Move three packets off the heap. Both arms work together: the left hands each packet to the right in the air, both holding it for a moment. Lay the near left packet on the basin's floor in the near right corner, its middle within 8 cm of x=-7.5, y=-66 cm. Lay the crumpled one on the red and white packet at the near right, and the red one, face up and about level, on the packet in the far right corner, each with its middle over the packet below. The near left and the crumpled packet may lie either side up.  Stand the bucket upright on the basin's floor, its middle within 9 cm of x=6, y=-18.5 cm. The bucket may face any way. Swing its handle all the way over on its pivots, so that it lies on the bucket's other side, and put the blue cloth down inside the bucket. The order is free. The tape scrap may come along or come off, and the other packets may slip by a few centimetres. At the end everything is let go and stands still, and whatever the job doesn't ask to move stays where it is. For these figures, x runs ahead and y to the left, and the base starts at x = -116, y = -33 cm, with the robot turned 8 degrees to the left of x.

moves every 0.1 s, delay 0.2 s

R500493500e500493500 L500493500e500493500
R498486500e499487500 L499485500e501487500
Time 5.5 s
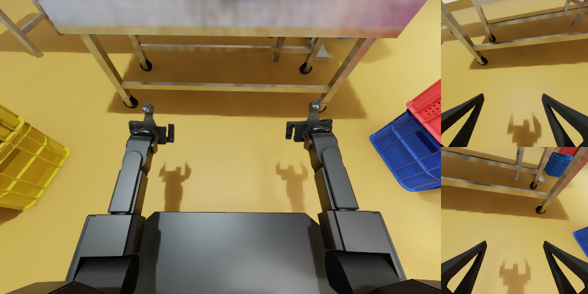C560 R578629350513554583599484495099e580605232 L439629348492553585599515500100e433605230

R498479500e499480500 L499478500e501480500
R499473500e499474500 L500472500e501474500
R499469500e499469500 L500467501e501469500
R499465500e499465500 L500464501e501465500
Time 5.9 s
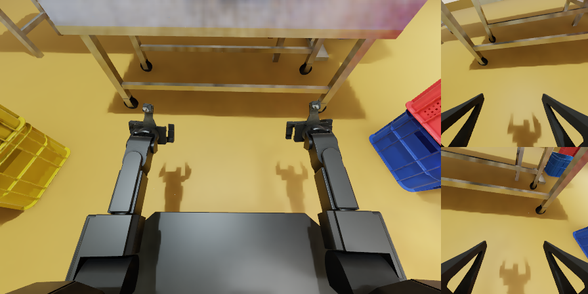C560 R578628350513554583599484495099e580604232 L439628348492553585599515500100e433605230

R499461500e499461500 L499460501e501461500
R498457501e498457500 L500457501e501457499
R498457501e498453500 L499456501e501453499
R499457502e498449500 L499456500e502450499
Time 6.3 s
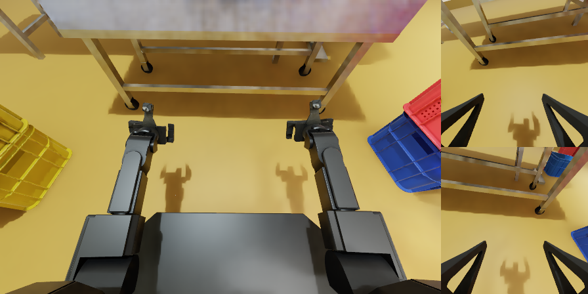C561 R577627351513555583599484494099e579605234 L437627350492554584599515500100e431605233

R501457502e498446500 L499456501e503446499
R501456502e497442499 L500456501e504442499
R500456502e496438499 L500456501e506439498
R500462502e495442499 L500462502e507442498
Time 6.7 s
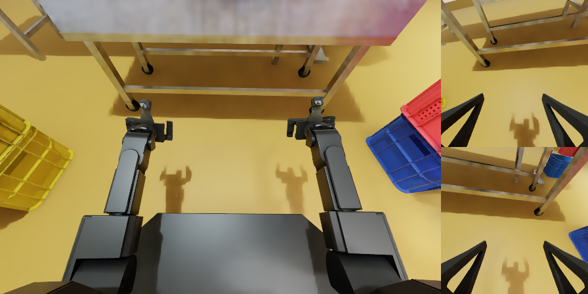C560 R575629348513555582599485495099e578610232 L436629346491554584599516501100e429610229

R500462503e493438499 L500462502e508438498
R501467502e493441499 L499468502e508441498
R501463503e493437499 L499463502e508438498
R501467502e493440499 L499467502e509441498
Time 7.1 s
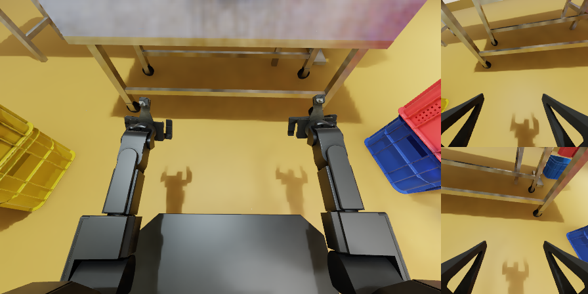C560 R576621350513555582599485495099e580603234 L437621348491554584599516501100e429603231

R500462503e493436499 L499463502e509437498
R500466503e492439499 L499467502e509440498
R500469503e492442499 L499470503e509443498
R501466503e492438499 L499467502e509439498
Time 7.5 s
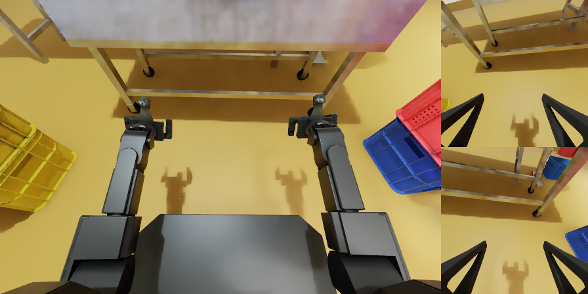C560 R573625351513555582599485494099e577608235 L434625351492554584599516500100e426608234

R501470502e492441499 L498469502e509442498
R501465502e492437499 L499465502e509438498
R501469502e492440499 L498469502e509441498
R501465503e492436499 L499465502e509437498
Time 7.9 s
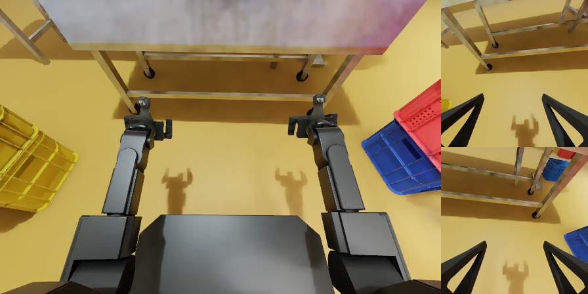C561 R579623350515555582599485492099e581606234 L440623352493554584599516498100e429606235

R501468502e492439499 L498468502e509440498
R501471503e492442499 L499470502e509443498
R501467503e492438499 L498467502e509439498
R501470502e492441499 L499470502e509442498
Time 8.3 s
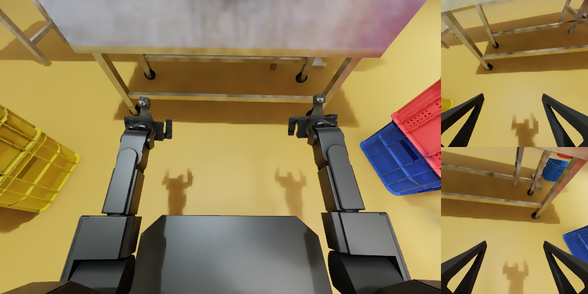C561 R578622346514555583599485494099e581605229 L439622346492554584599516499100e430605229

R501465502e492437499 L499466502e509438498
R501469502e492440499 L498469502e509441498
R501465502e492436499 L499465502e509437498
R501468502e492439499 L498468502e509440498
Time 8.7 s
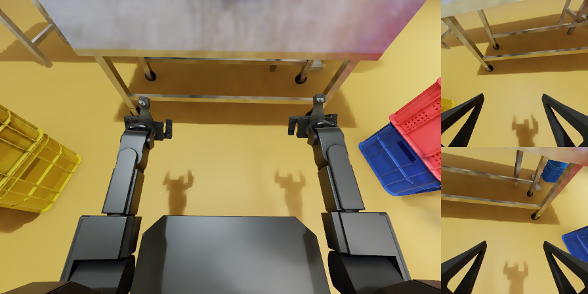C560 R577622349513555583599485495099e582605232 L438621347491554584599516501100e431605230

R501471503e492442499 L499471502e509443498
R501467503e492438499 L498467502e509439498
R501470502e492441499 L498470502e509442498
R501465502e492437499 L499465502e509438498
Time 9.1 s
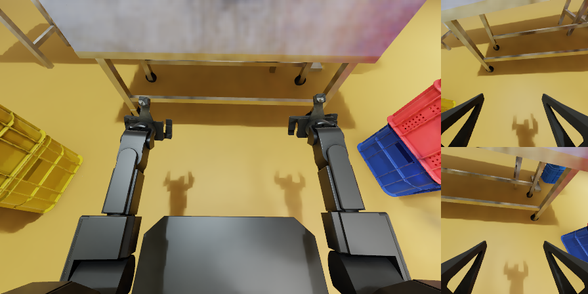C560 R579620348513554583599485495099e583603232 L440620347491553584599516500100e432603230

R501469502e492440499 L498469502e509441498
R501465502e492436499 L499465502e509437498
R501468502e492439499 L498468502e509440498
R501471503e492442499 L499471502e509443498
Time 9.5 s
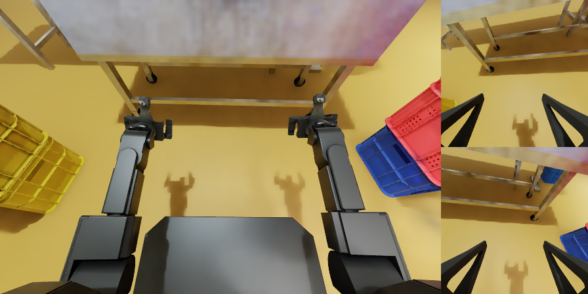C560 R576618345513555582599485494099e579601229 L437618345492554584599516500100e428601228

R501467503e492438499 L499467502e509439498
R501470502e492441499 L498470502e509442498
R501465502e492437499 L499466502e509438498
R501469502e492440499 L498469502e509441498
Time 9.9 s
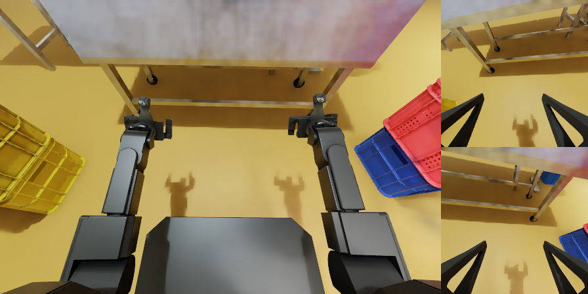C559 R578622352514555583599485494099e581606235 L439622351492554584599516499100e430606235

R501465503e492436499 L499464502e509437498
R501469502e492439499 L498468502e509440498
R501471503e492442499 L499471503e509443498
R501467503e492438499 L498467502e509439498
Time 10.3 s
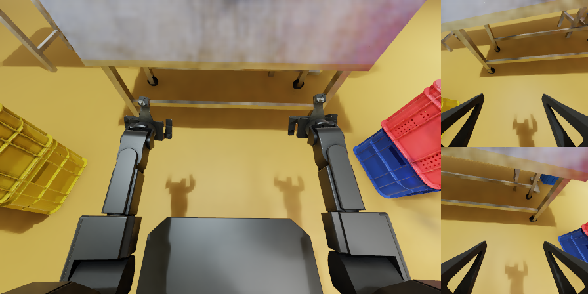C560 R579620349514555582599485494099e582603232 L440620348492554584599516499100e431603232

R501470502e492441499 L499469502e509442498
R501465502e492437499 L498465502e509438498
R501469502e492440499 L498469502e509441498
R501465502e492436499 L499465502e509437498
